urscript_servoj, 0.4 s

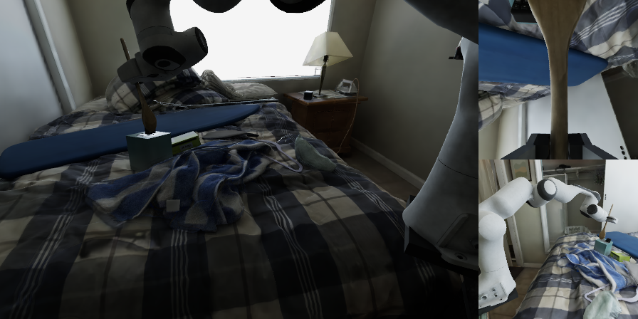R joints 17 58 -20 -63 120 166 125, 871 23 396, 89 18 -42, -14 98 12, 13. Camera 145 504 518, 49 -74 -46, -83 -55 -1
servoj([0.2942, 1.0129, -0.3433, -1.1031, 2.1014, 2.9044, 2.1746])
rq_move(212)

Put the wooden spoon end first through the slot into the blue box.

servoj([0.2671, 1.1324, -0.3653, -0.9118, 1.9594, 2.9577, 2.3776])
rq_move(255)
